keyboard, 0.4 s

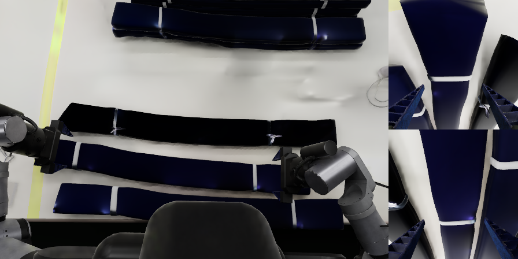R 269 912 61, -14 99 2, -7 1 -100, 103. L -439 912 146, 14 99 -1, 8 0 100, 103. Camera 1003, 0 97 24, 100 0 0

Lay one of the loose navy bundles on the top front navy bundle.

R> a1 f11 s2 L> d1 f11 s3 e1
